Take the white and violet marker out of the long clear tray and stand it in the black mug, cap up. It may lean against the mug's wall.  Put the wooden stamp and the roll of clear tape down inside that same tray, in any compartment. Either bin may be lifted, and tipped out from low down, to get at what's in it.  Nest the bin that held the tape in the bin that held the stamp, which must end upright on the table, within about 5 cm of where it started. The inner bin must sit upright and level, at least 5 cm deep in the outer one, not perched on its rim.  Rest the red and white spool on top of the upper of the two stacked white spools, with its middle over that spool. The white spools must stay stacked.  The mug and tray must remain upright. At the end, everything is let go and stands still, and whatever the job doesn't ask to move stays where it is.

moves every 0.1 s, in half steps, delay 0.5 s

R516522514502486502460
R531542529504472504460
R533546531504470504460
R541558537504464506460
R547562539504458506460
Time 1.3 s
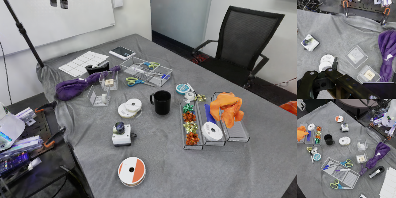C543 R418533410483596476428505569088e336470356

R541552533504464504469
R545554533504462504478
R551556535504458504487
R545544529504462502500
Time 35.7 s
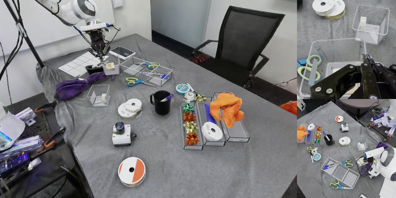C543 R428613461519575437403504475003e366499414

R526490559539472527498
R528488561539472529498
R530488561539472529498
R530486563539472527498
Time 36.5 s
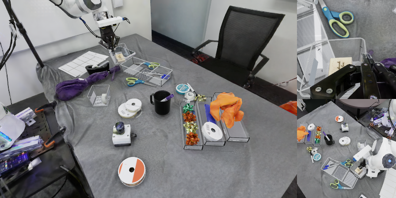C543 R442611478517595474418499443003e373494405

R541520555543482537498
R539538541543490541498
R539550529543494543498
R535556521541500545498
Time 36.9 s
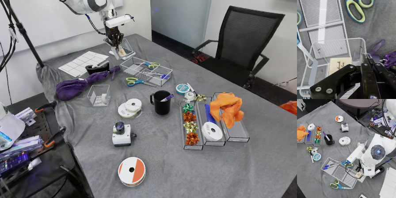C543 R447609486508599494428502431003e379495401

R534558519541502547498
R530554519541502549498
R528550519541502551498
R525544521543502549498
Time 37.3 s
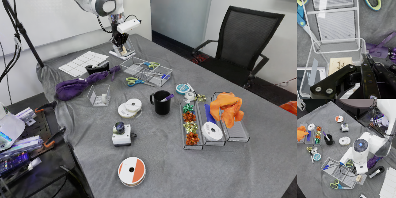C543 R451613489490599511434502425003e387499397

R525536523541504547498
R521524525535504539498
R521514525533504537498
R519510525529504535498
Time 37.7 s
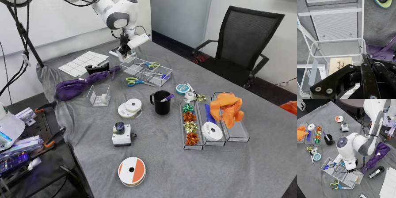C543 R455623486470592526434500425003e399509393

R517508522529504533498
R517504522525504529498
R517504520525504527498
R518502518525504527498
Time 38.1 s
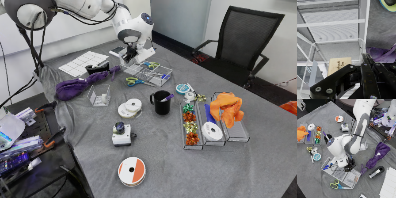C543 R457630485455581538434498425003e408521389

R520502517527506529498
R520502517527506529498
R520498515523506525498
R518494516520506517498
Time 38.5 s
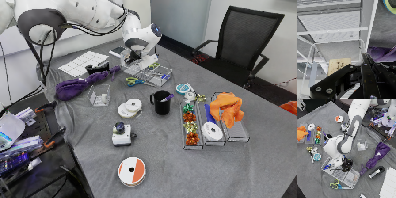C543 R458633485446572544434496425003e412530387

R516490516514506512498
R514484516512504508498
R512482514512504508498
R512482512510504508498
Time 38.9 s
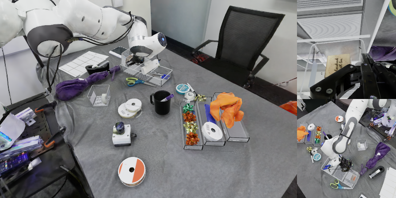C543 R458635485439563549434495425003e414538386

R512484508508504506498
R510488504506504504498
R508492502
R502494500
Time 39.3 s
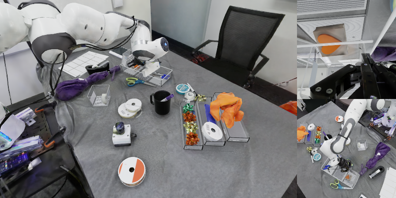C543 R459636486438560551434495425003e415542386

hold
hold
hold
R498500496
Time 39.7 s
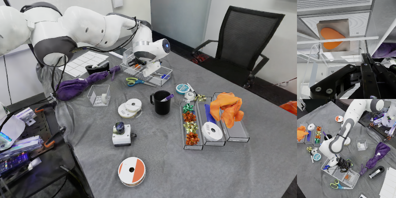C543 R460634488437557554433496426003e415544386

R498500496
R496502496
R496502498
R496502498
R496500498
R496500498
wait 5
R482478514498500496498
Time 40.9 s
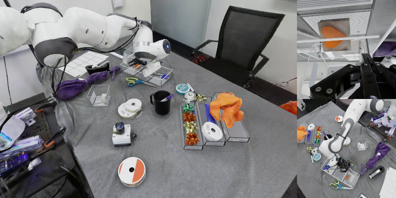C543 R460634487437556554433496426003e415545386

R463458527496500494498
R455438533486500482498
R453424531477500469498
R456418517465502463498
R458416505455506461498
R464424481447514465498
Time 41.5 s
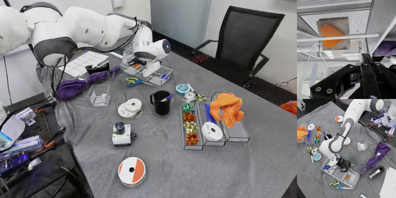C543 R459632489437556554433497426003e415541386

R471430463443520471498
R477438451443526477498
R483442448444530481498
R485450452446534483498
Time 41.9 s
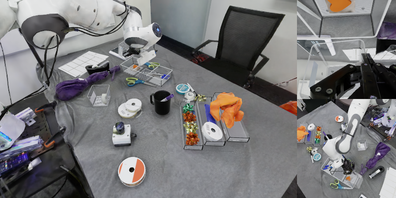C543 R452620496445568549433500426003e410525387

R485456456446534485498
R483466460446534485498
R481474461446534485498
R481482463448532485498
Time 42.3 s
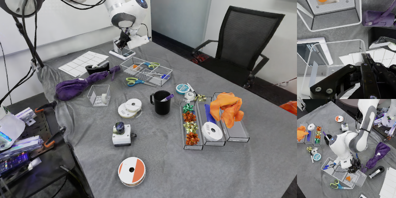C543 R447609492457584534426489433003e399507390

R481488465448532485498
R483492466448532485498
R485494468448534485498
R487494470448534485498
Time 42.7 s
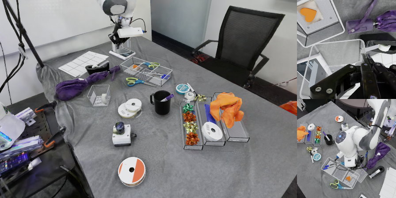C543 R444604485466592518416479450003e391498391

R489492474448534483498
R493488478448532483498
R496488482448532481498
R498488486450532481498
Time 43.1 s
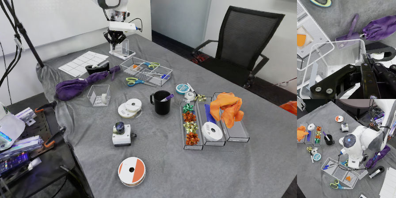C543 R439604479471596500409472468003e386496395

R500494488450532481498
R500500490450532481498
R502502490448532481498
R502506492448532481498
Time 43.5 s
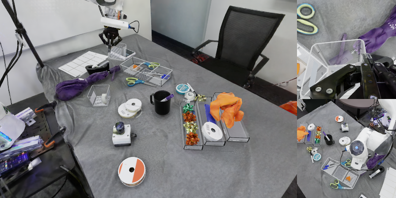C543 R434603472473594480405470489003e383496398

R504510494449532479498
R504518494449530479498
R502526494447530479498
R502538494447530479498
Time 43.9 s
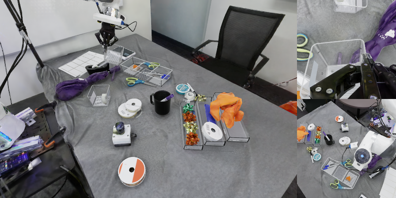C543 R430602466472588462404474510003e381498403

R502548494447530477498
R502560492447528477498
R500568492447528477498
R504580500457522477498
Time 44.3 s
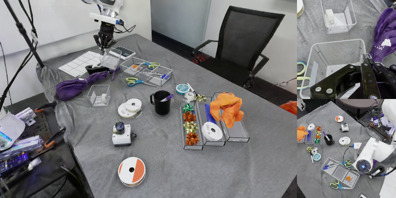C543 R427603461468578446406482529003e382506410

R508588508467516479498
R510584514474510481498
R510562516482508484498
R511550520486504484498
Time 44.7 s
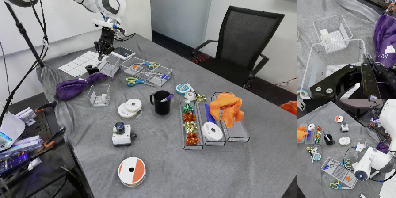C543 R423610456462565434411494545003e385517416

R511542522490502486498
R511536522492502486498
R509534520492502486498
R508530518492502486498
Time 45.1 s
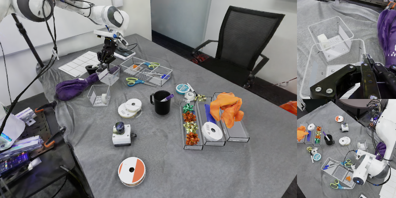C543 R423623454459557429414503551003e387529420

R508528518492500486498
R508528518494500486498
R507528520494500486498
R509530520494500486498
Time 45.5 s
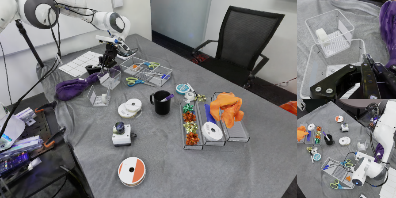C543 R423628454459557428414504552003e388535422

R509526520494500486498
R509522520494500486498
R510516518494500486498
R510514518496500486498
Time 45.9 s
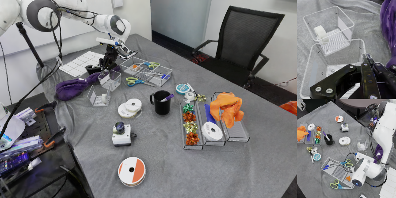C543 R423631454459556428414504552003e388538422

R510514518496500486498
R510514518496500486498
R510512516496500488498
R512510514498498490498
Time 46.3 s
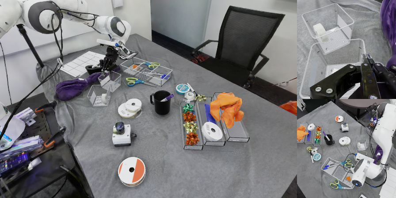C543 R423632454459556428415504552003e388539422

R512504510500498494498
R512498506
R510498502
R508498500
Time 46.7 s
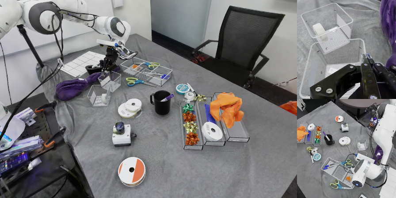C543 R422633455460556427415508552003e387541423

R506498498
R504498498
hold
hold
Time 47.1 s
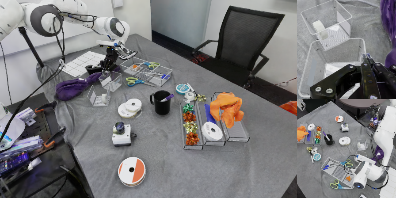C543 R423634456462557427415510552003e387543424

hold
hold
R498498502
R496498502
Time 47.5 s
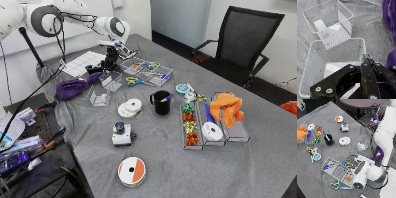C543 R424634456463557427415511551003e387543424

R496498502
R496498502
R496498502
R498498500
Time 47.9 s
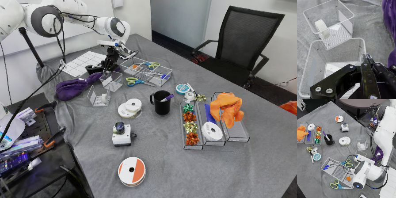C543 R424634456463557427415511552003e387543424

R498498500
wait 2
R498498500500500500536
R500498498500500500536
R500498498500500500532
R500498498500500500523
R500498498500500500515
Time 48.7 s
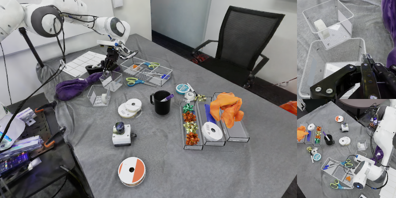C543 R424634456463557427415510552003e387543424

R500498498500500500506
hold
hold
hold
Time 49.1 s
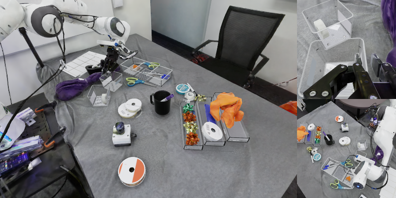C543 R424634456462557427415510552032e387543424

hold
hold
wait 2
R504454506
R508410512
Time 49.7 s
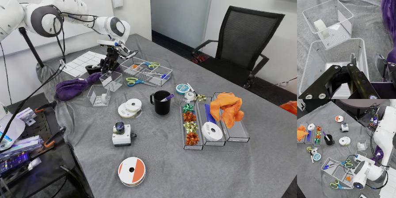C543 R424634456462557427415510552039e387543424

R508394490502514502500
R507394468504526502500
R504432438506540506500
R494468416506552508500
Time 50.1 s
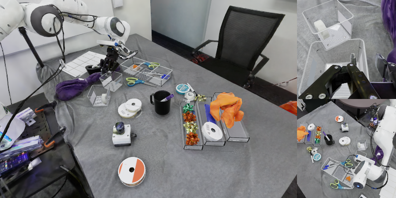C543 R424634456462557427415510552039e387541423

R488496408508558508500
R482508408508560506500
R478508411508558506500
R478504417508558504500
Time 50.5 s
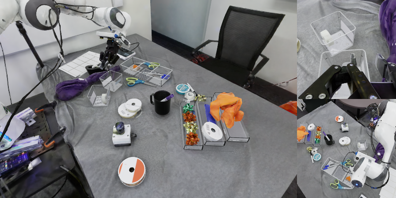C543 R427619454458559431418508557039e389532419

R478500423508558504500
R480500425508558502500
R484500428506558502500
R486500428506558502500
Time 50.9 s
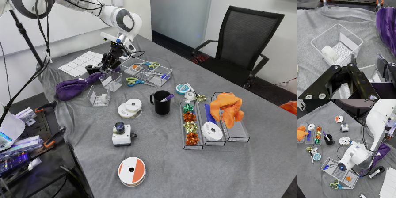C543 R429620439439559448436501577039e394520409

R489498458504542502500
R491498464504540502500
R495498474506536502500
R497500476506536500500
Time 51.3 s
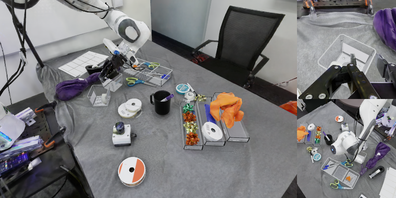C543 R428621425426559469458495591039e397511398

R500498486504528500500
R504498488504524500500
R506496492504522500500
R506498494504520500500
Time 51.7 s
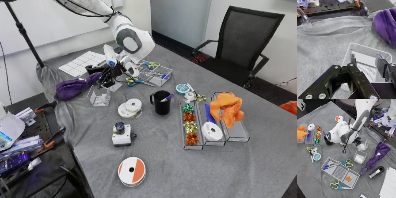C543 R427622415420558486477492597039e398505390

R508498496504518500500
R510498496504518500500
R510498498504516500500
R512498498506516500500
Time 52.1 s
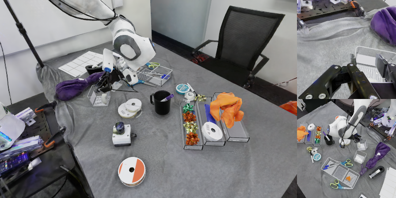C543 R426622410418557496489490599039e398503386

R512498500506514500500
R512498504506512498500
R512498510504508498500
R512498514504506498500
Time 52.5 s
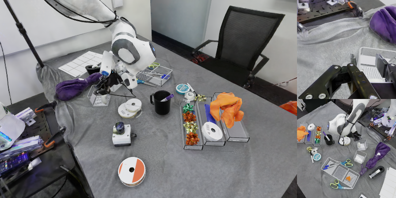C543 R426622407418557502496490599039e399502383

R512496516
R512498516
R512498516
R512498512
